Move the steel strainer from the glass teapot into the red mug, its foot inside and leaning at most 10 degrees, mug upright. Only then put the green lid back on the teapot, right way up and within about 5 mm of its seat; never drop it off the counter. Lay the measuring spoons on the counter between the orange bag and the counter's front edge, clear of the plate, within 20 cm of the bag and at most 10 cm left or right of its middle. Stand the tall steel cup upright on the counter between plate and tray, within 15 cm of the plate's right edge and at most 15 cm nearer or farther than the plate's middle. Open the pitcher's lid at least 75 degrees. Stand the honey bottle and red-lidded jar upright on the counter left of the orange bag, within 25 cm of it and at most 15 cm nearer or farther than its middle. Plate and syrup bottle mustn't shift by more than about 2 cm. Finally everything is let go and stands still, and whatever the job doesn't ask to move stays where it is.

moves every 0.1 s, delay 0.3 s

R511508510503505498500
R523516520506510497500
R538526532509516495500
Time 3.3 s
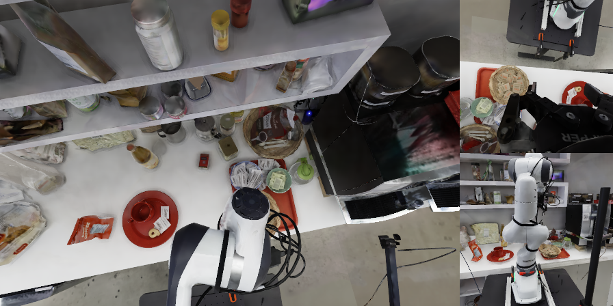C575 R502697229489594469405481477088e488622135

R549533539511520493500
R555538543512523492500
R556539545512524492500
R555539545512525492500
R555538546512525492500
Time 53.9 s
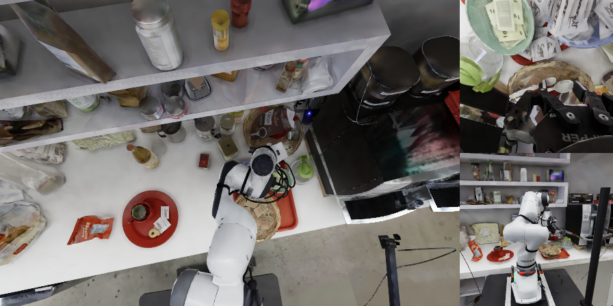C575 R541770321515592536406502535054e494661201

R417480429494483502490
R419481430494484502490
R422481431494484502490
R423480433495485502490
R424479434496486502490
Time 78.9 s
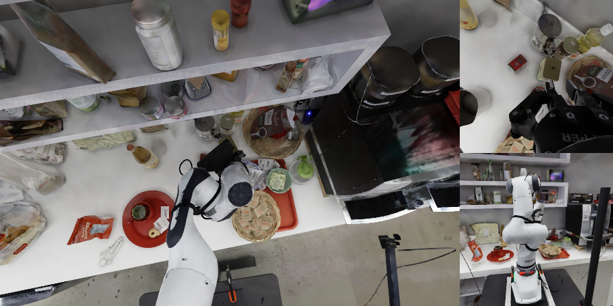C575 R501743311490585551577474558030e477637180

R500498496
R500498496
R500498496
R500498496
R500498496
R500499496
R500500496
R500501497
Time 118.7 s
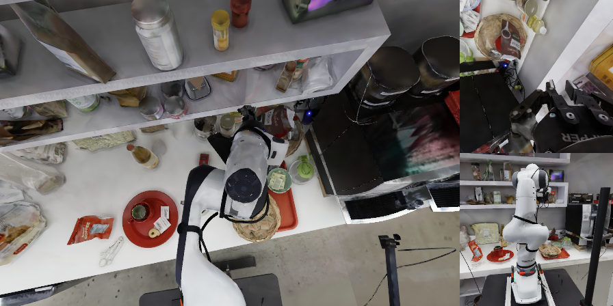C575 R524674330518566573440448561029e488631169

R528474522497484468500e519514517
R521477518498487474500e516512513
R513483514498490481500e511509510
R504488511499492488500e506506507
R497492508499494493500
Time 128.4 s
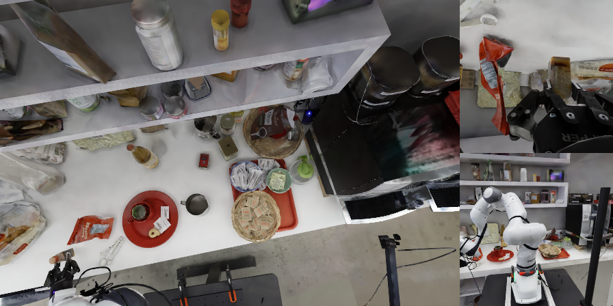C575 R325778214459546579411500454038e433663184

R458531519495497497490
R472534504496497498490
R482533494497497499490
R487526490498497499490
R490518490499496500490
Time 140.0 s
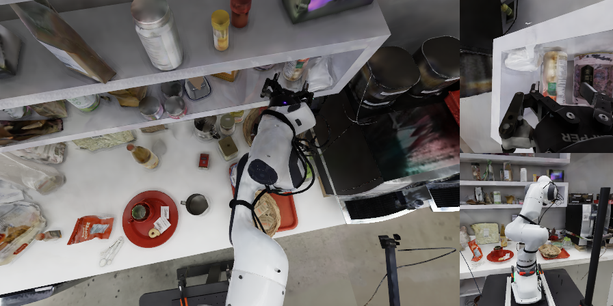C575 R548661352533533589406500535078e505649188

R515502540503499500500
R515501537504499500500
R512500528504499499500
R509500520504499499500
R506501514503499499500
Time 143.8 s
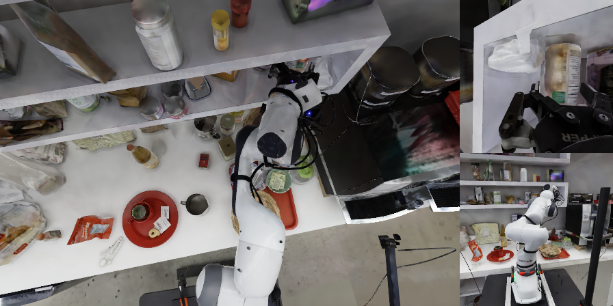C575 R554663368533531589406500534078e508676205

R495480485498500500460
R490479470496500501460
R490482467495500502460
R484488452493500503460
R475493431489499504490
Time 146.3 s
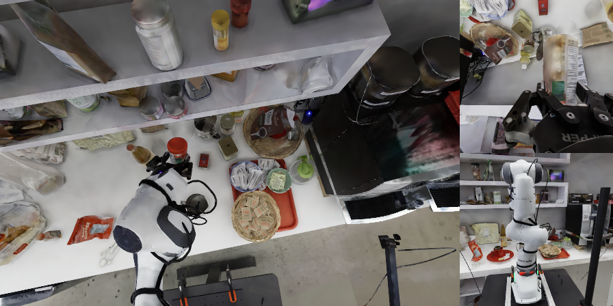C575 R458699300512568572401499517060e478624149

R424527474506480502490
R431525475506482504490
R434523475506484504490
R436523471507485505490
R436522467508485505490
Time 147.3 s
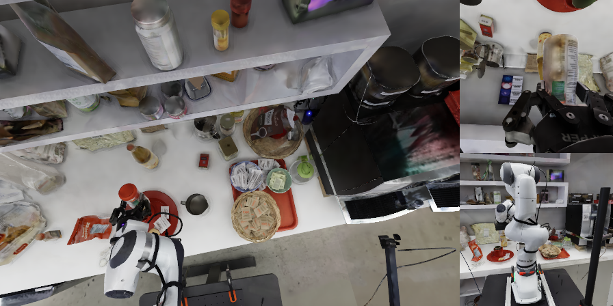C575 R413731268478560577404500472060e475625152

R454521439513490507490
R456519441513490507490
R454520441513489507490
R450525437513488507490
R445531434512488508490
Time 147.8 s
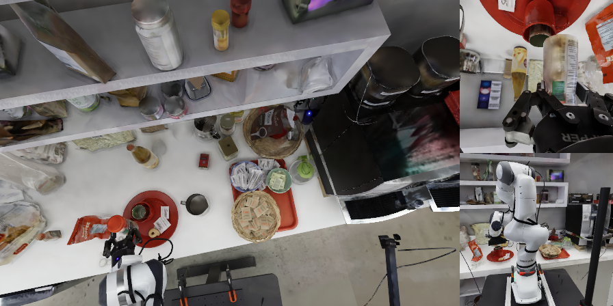C575 R398749242464550579409499459060e470625151

R434536436509487508490
R424540439507487506490
R410539454505488504490
R401538468503490502490
R393535482502491501490e452576572
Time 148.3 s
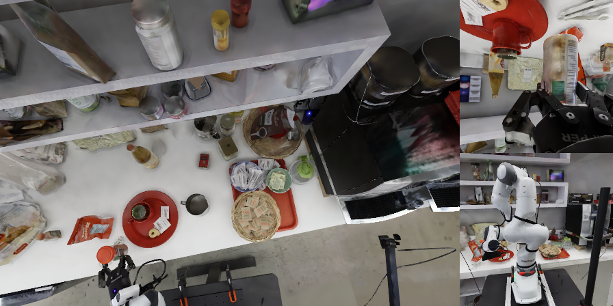C575 R384760215449535578416500445060e465630161

R387531492502491500490e449573553
R386526507502493500490
R386523518502494500490
R396518532502497499490
R406513542e459546506
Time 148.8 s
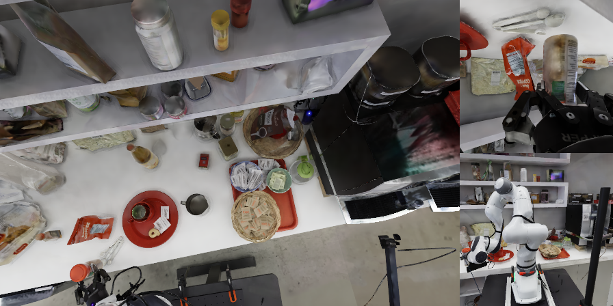C575 R353772200435532569427498432060e452648185

R427517540e462539500
R442520533
R459520520
R471521511
R478518506e478517492
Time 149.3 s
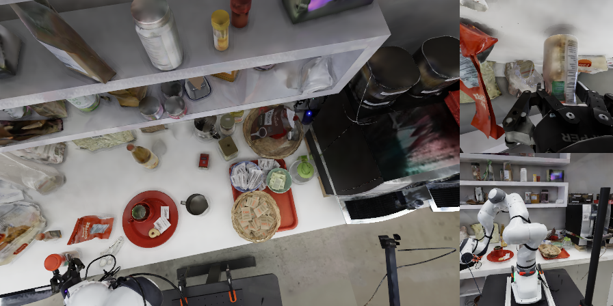C575 R325778210433532567429498429060e440664190

R482515505e479512489
R500500500500500500490
hold
R502500499
hold
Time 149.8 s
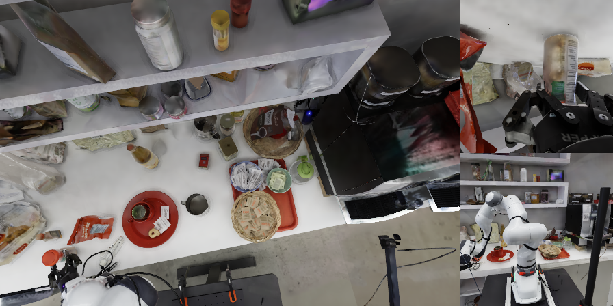C575 R320781212433531567429499429060e435668190

hold
R498500501e504506508
R498500501e505507509
R498500501
R498500501
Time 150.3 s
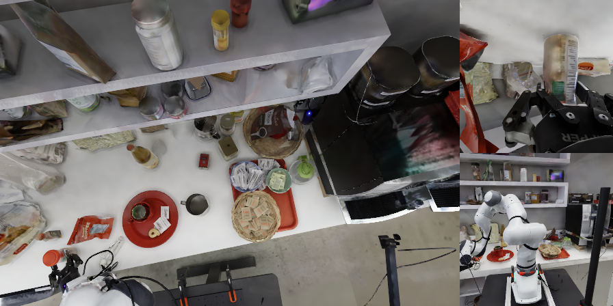C575 R321781212432531567430498429060e434666188

R497500501
R497500501
R497500502
R498500502
R498500502
R498500502
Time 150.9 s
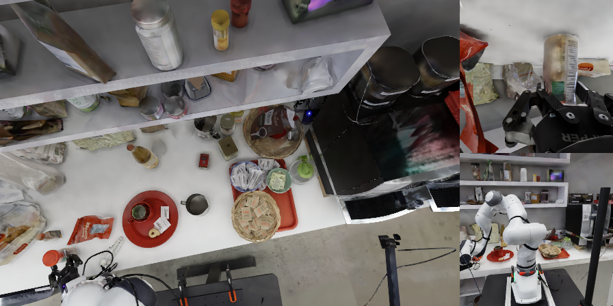C575 R321781212433532567429498429060e435667189

R498500501
hold
hold
hold
hold
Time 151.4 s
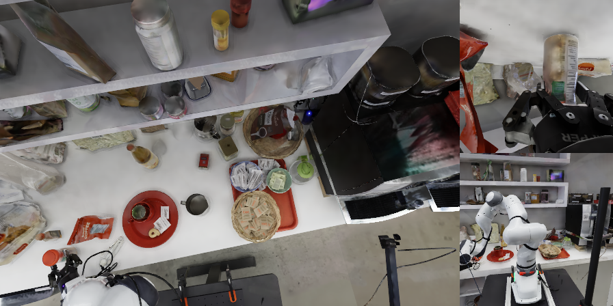C575 R321781212433532567429498430060e436668190

hold
R499500499501499500529
R499500499501499500529
R508495491501499500529
R516490482500499500522e501478485
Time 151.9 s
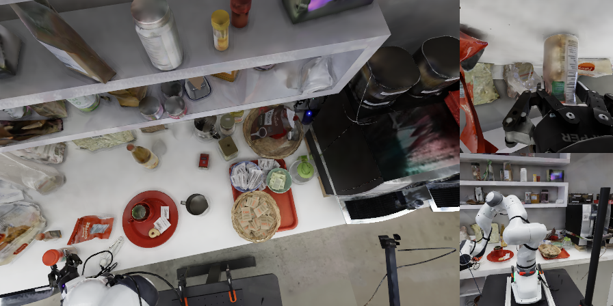C575 R321781212433532567429498430060e436668190

R527480472500499500513e506465479
R535468466
R539457467
R540451471
R534460482
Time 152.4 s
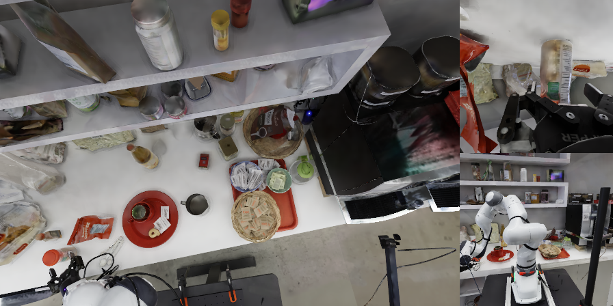C575 R323782207432532566430500429089e436666189

R529471492
R523483500499503501500
R519491502499503501500
R516494502498503501500
R514495502498503501500
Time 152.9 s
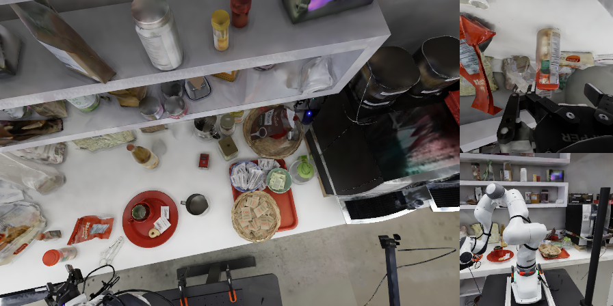C575 R329771198431531566431500428089e439654182

R511494502
R507493501
R503494500
R501497499
hold
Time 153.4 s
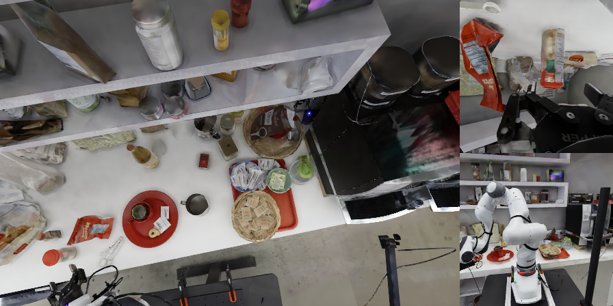C575 R333770199433532567429499429089e441652181

R499502499
R498503500
R498503500
R498503500
R498503500
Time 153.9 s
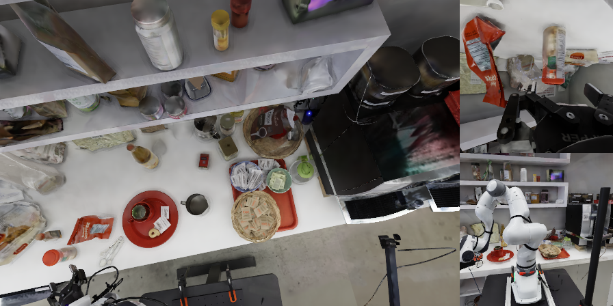C575 R334768199433531567429499430089e442650179

R498503500
R498503500
R498503500
R498503500
R498503500
R498502500
R498502500
R498501501
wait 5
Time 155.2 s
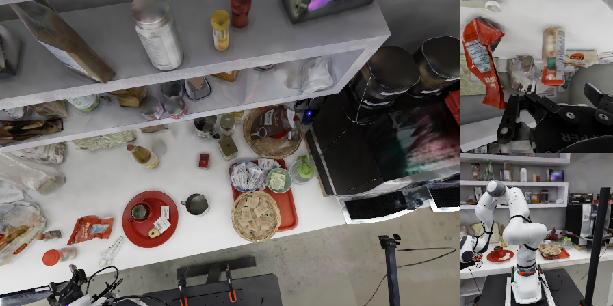C575 R334769199433531567429498430089e442650180

hold
hold
hold
hold
hold
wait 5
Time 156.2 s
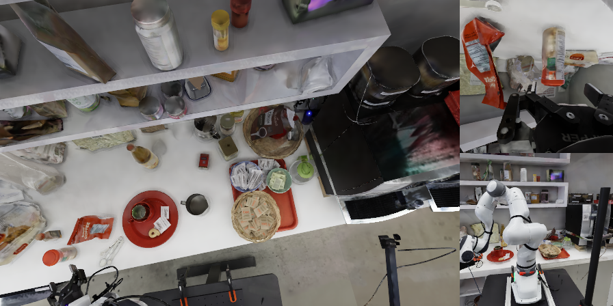C575 R334769199433532567429499430089e442651180

done
